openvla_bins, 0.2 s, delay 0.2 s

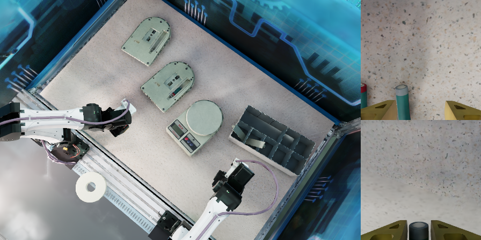R 173 230 1135, 13 0 99, 84 53 -11, 13. L -245 10 1240, 19 2 98, 67 73 -14, 33. Camera 1281, 0 -22 -98

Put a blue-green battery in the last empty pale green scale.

128 128 128 128 128 128 0 124 127 129 124 125 124 87
